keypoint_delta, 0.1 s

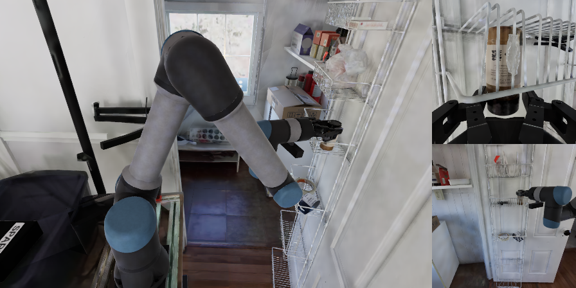R 399 347 680, 94 7 32, -32 0 95, 49. Camera 672, 1 53 85, 100 -2 0

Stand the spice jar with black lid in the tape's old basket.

R489498496505500484494500517
